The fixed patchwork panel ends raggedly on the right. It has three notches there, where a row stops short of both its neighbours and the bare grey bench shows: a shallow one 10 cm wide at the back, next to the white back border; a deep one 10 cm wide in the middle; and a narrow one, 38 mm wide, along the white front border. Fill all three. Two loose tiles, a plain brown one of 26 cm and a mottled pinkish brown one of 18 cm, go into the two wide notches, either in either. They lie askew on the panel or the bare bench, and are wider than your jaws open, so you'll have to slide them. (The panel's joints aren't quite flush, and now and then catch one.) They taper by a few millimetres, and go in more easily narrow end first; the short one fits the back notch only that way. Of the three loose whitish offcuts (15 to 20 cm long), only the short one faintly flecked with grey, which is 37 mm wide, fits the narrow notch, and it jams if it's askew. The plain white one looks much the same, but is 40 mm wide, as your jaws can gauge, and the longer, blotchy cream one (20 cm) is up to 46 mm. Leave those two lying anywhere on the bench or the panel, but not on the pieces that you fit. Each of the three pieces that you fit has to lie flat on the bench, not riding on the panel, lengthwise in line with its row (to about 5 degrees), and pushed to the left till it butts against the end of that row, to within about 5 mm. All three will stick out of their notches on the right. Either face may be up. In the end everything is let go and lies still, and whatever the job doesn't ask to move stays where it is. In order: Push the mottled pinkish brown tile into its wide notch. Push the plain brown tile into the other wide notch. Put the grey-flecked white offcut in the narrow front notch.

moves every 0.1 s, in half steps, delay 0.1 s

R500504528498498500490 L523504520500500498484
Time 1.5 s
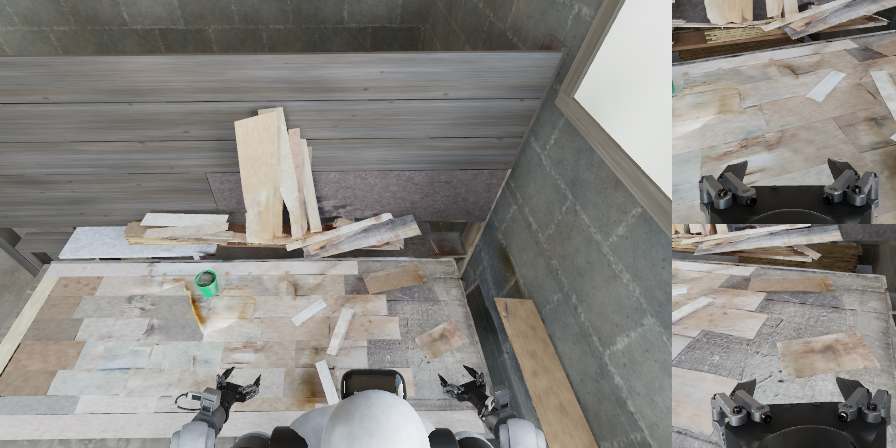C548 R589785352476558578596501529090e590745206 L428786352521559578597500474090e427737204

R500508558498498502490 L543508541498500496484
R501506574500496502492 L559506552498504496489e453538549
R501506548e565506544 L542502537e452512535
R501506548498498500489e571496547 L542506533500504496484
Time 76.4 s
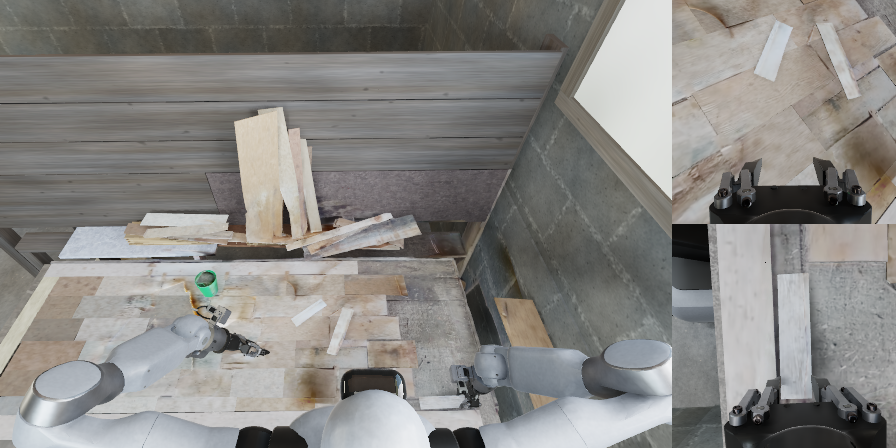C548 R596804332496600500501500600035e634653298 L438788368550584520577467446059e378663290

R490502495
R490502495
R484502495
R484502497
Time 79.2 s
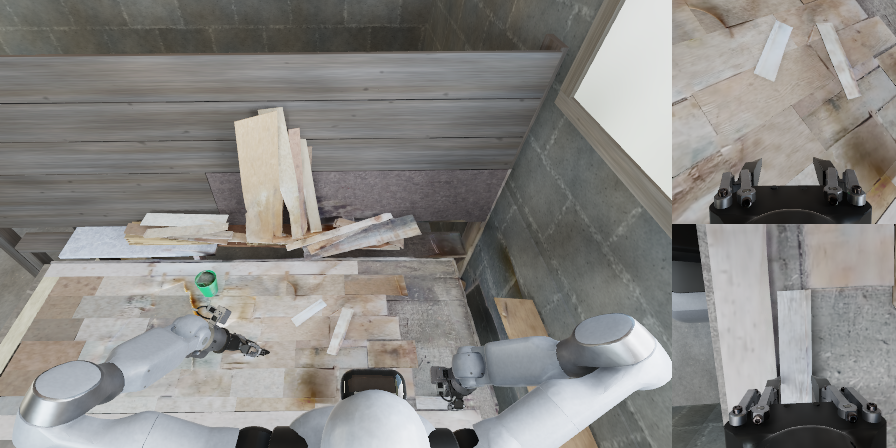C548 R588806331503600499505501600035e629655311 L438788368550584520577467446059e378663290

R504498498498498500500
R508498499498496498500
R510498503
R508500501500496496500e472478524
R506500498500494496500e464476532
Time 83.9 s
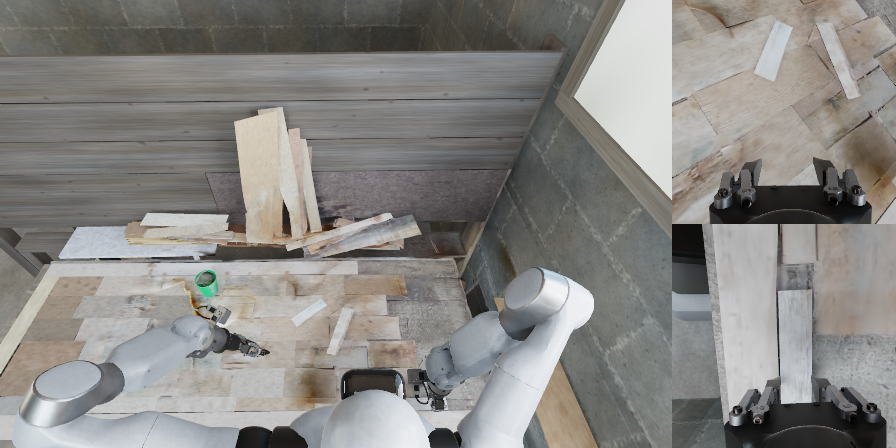C548 R575806331510600499500501600035e600647334 L438788368550584520577467446059e378663290

R468500498e446490522
R500500500
R500500500500500500500
R509500511502506496500
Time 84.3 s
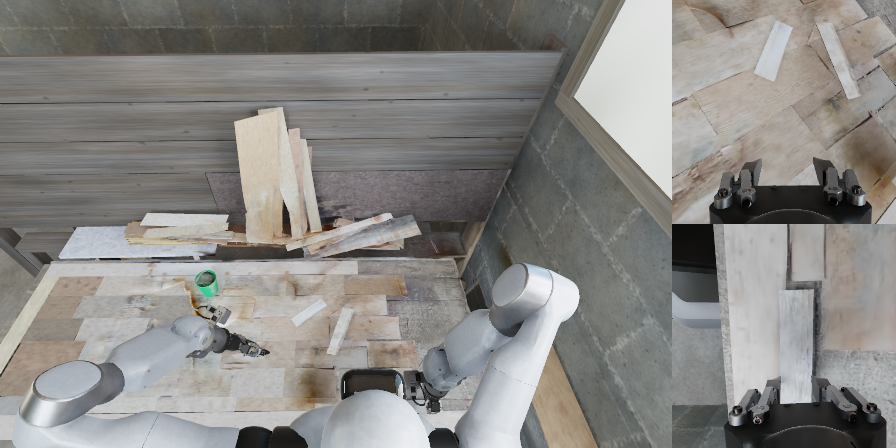C548 R571806328507600497500503600035e595645336 L438788368550584520577467446059e378663290

R499500516
R507500516
R507500516e518506493
R507500516e518506493
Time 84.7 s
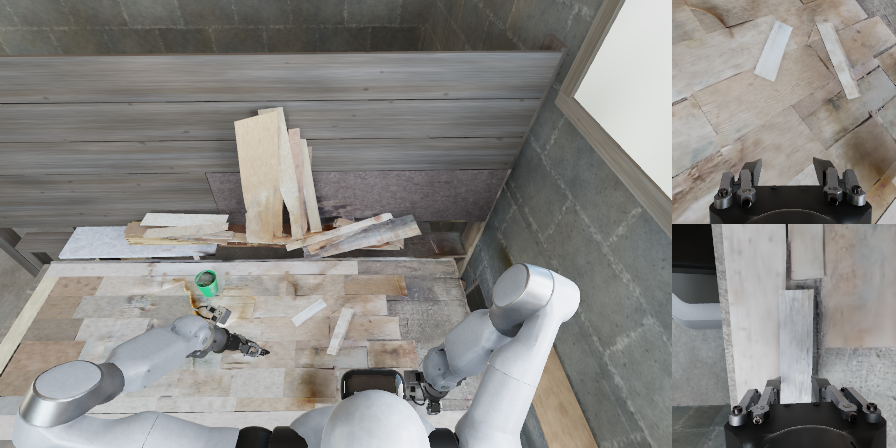C548 R571806328507600497501503600035e596646336 L438788368550584520577467446059e378663290

R505500516
R505500514
R505500510
R504500506
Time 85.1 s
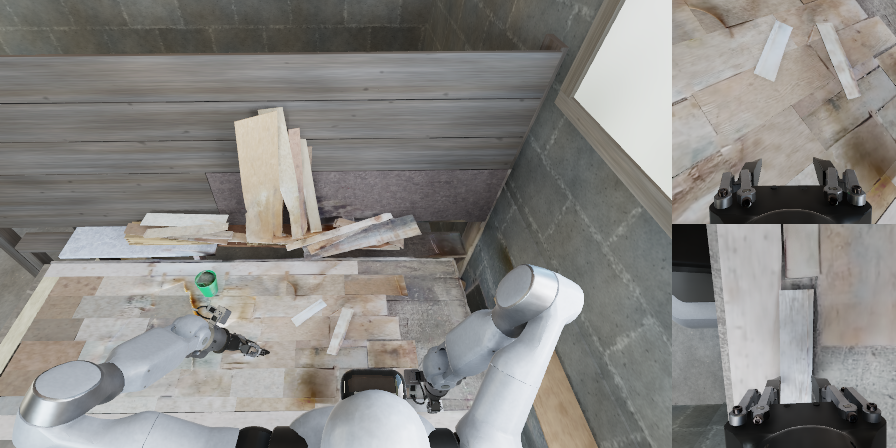C548 R572806329508600498501502600035e597646336 L438788368550584520577467446059e378663290

hold
hold
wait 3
R500500502500498500500
R500498504500496498500
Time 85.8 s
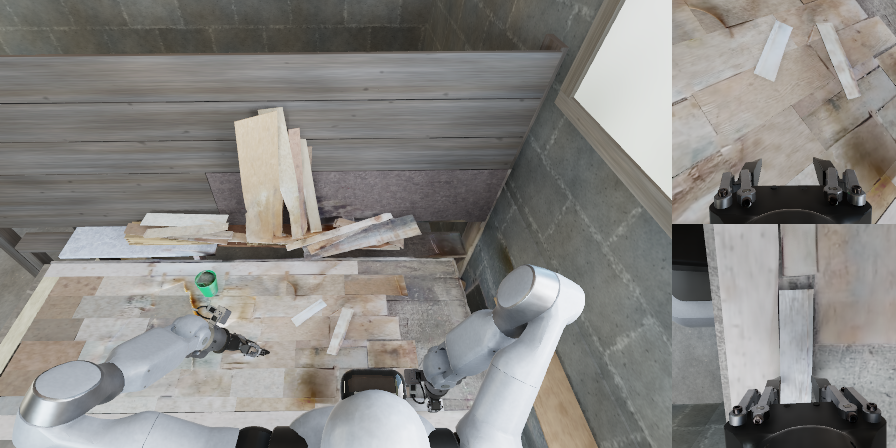C548 R572806330508600498501502600035e598646336 L438788368550584520577467446059e378663290

R500498504e461488511
R500498506500496498500e455486511
R502498504500496494500
R496500500501500492500
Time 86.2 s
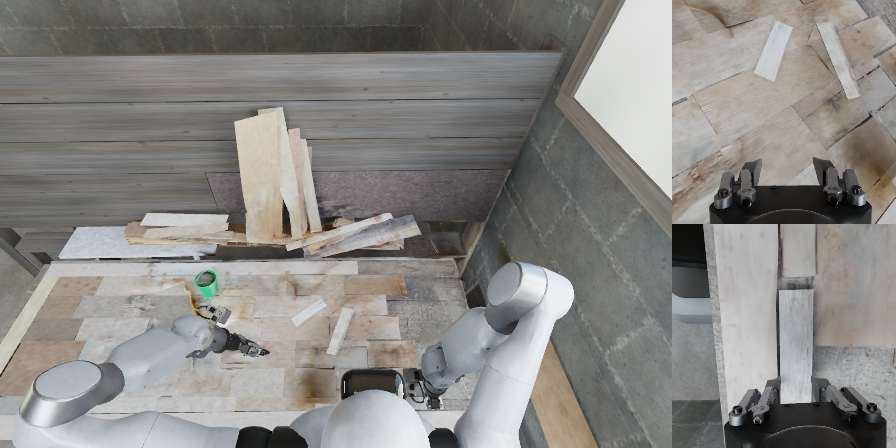C548 R572806331509600499499502600035e592645337 L438788368550584520577467446059e378663290

R490502497501498492500
R490502495498498494500e465504518
R490502493e469502512
R492502497
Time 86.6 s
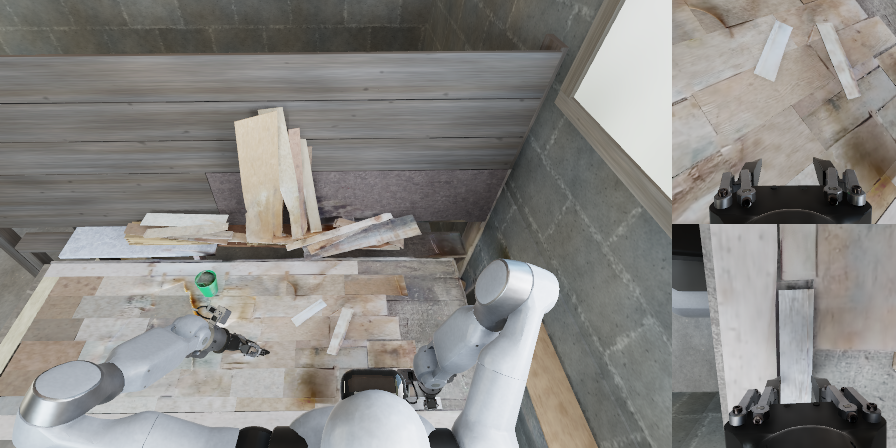C548 R571806331515599499499501600035e587645340 L438788368550584520577467446059e378663290

R490502497500500498500
R490502499
R494502498
R500500498
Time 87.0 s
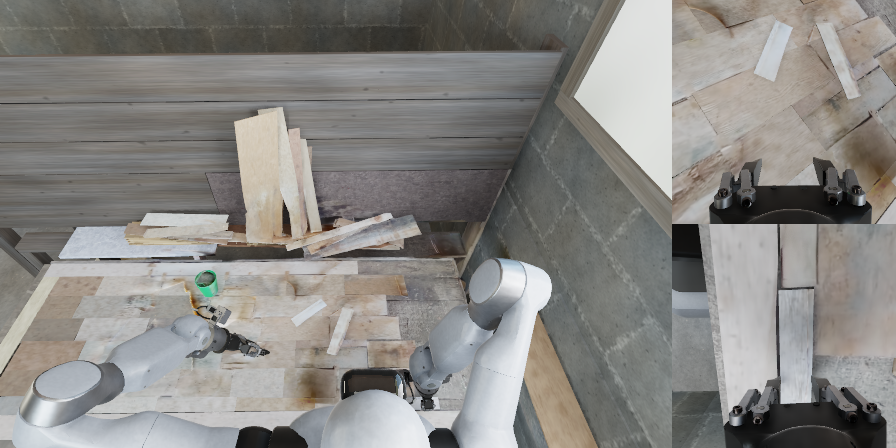C548 R569806331516599499499501600035e584646341 L438788368550584520577467446059e378663290

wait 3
R502500496
R500502496500500496500
R500502496
R496502496498500498500
R500502498498500496500
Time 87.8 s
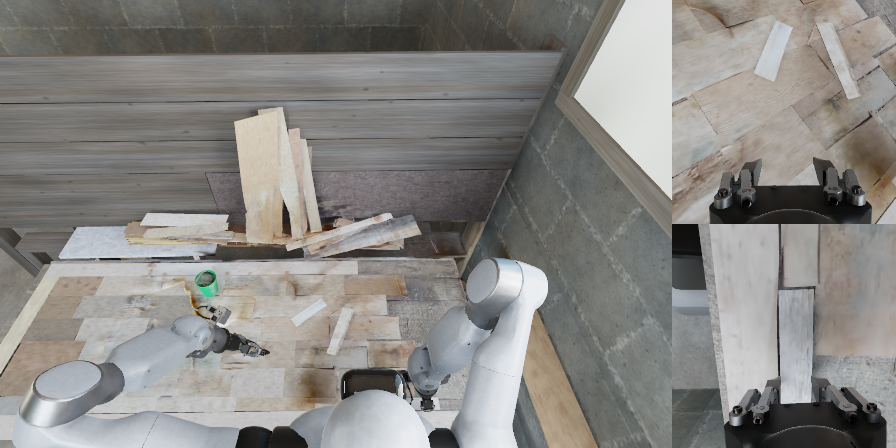C548 R569806331517598499499501600035e583646342 L438788368550584520577467446059e378663290

hold
hold
hold
hold
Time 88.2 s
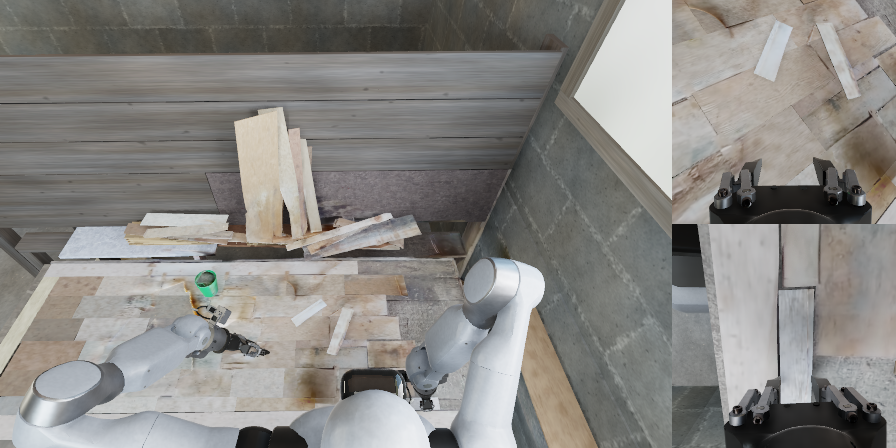C548 R569806331519598499498502600035e582646342 L438788368550584520577467446059e378663290

R498500498
R496500498
R492500497
R490500497
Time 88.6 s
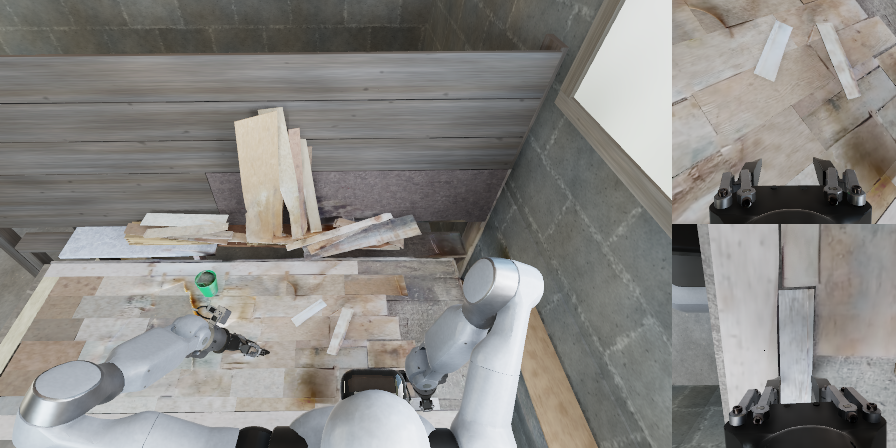C548 R569806331519598499499502600035e582647343 L438788368550584520577467446059e378663290

R492500497
R496500498
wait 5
R498500498
R500500498
R500500500500502500514
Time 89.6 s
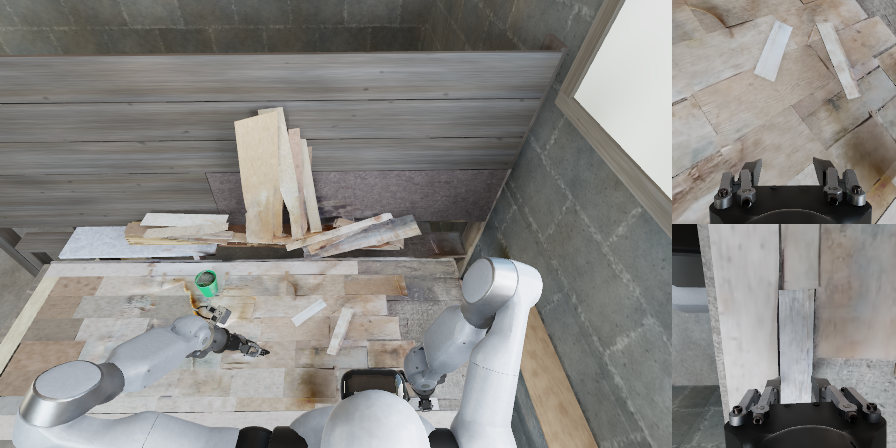C548 R568806331519598499499502600035e581647343 L438788368550584520577467446059e378663290

R500500498500502500513
R502500500500500500510
R508500507
R508500507
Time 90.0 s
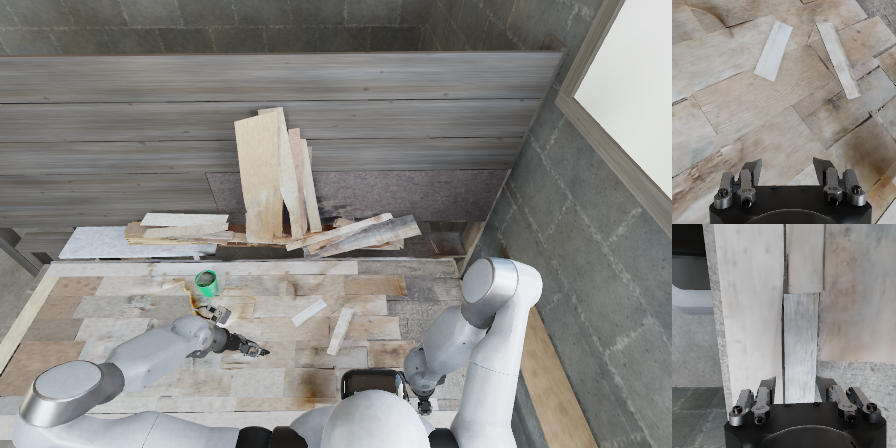C548 R568806329518598498499503600047e581647343 L438788368550584520577467446059e378663290

R504500506
R504500506
R502486504
R502472502
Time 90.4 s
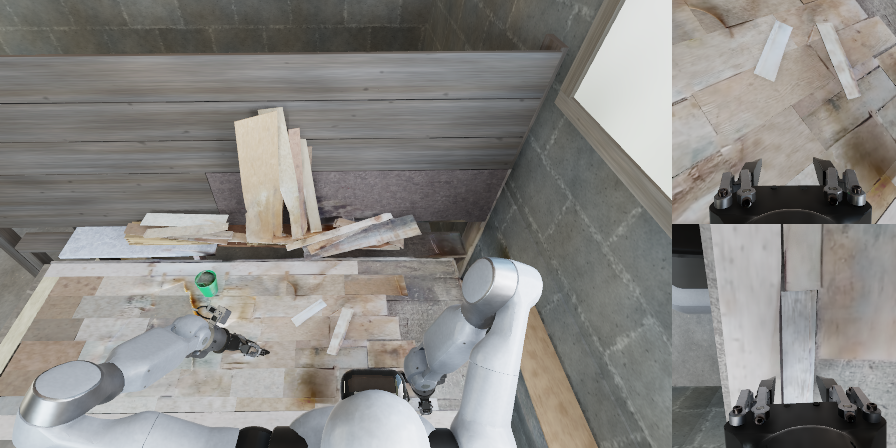C548 R568806330519598498499502600047e582646342 L438788368550584520577467446059e378663290

R511462515500500500507
R522458528500500500507
R529456540502500500512
R529458542502500500508
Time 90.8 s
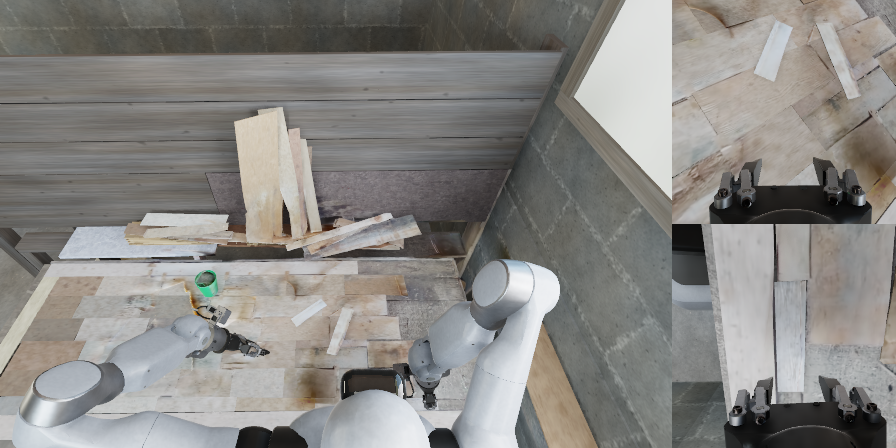C548 R571799333519598498499503600054e583638335 L438788368550584520577467446059e378663290

R531458542502502500512
R531458544502502500508
R518474529502500500505
R507490513
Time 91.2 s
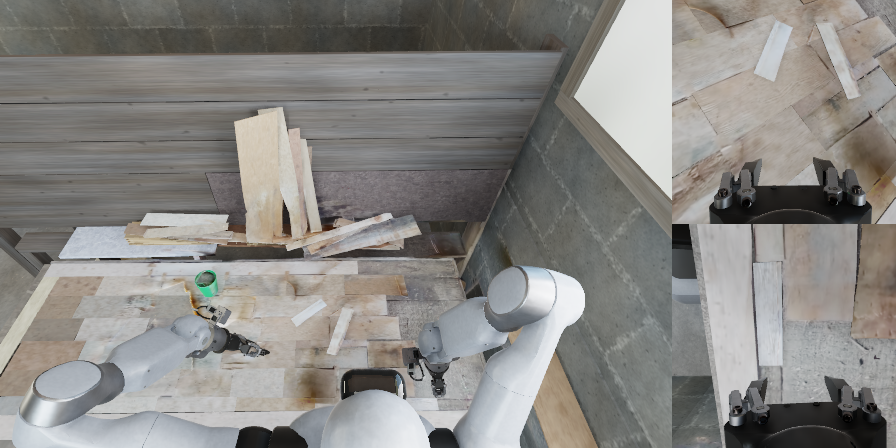C548 R576791340519598497499503600066e585631327 L438788368550584520577467446059e378663290

hold
hold
hold
hold
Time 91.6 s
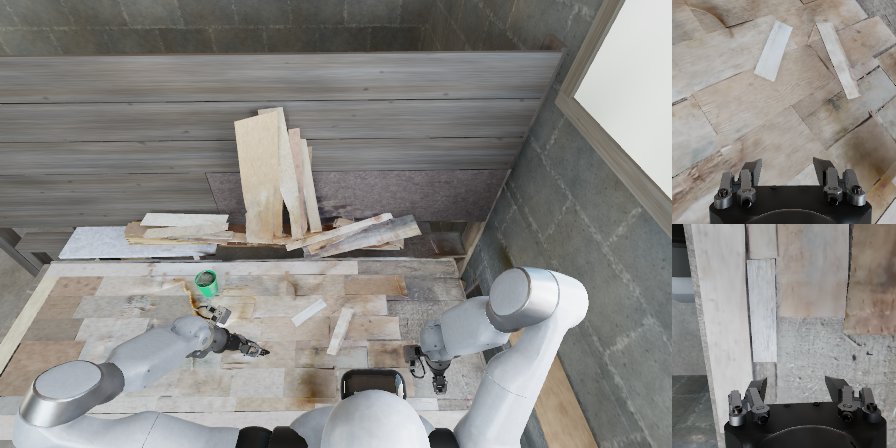C548 R577790342519598499499502600066e585630325 L438788368550584520577467446059e378663290

hold
hold
hold
hold
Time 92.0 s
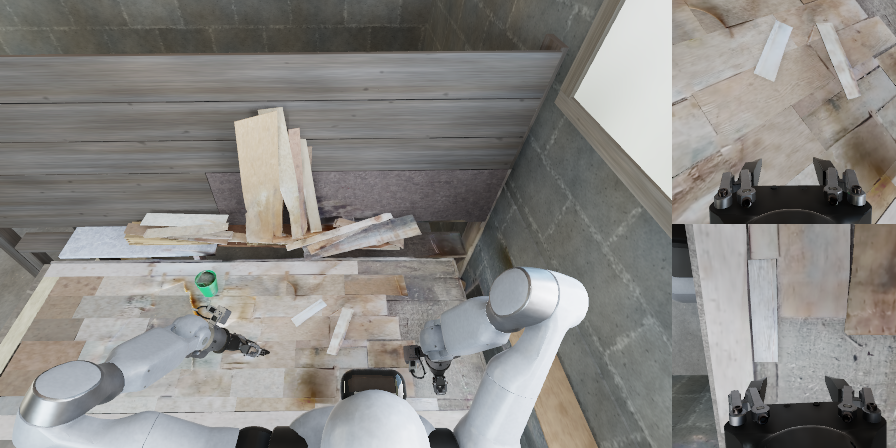C548 R577790342519598498499502600066e585630325 L438788368550584520577467446059e378663290

hold
hold
hold
hold
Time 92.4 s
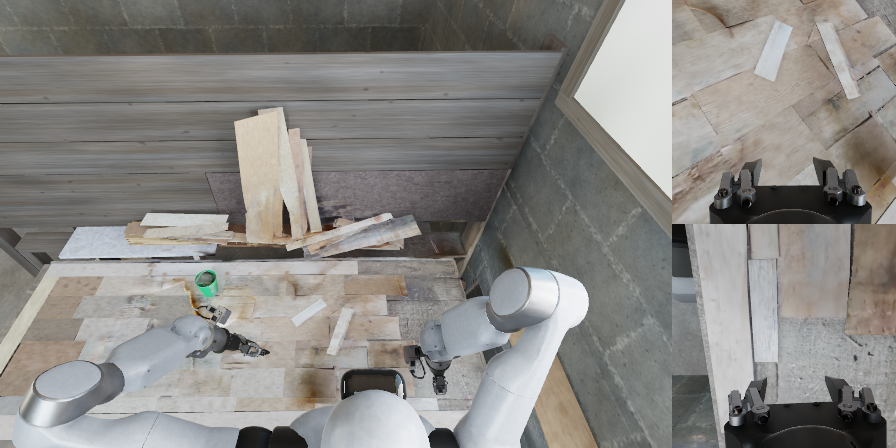C548 R577790342519598498499502600066e585630325 L438788368550584520577467446059e378663290

done
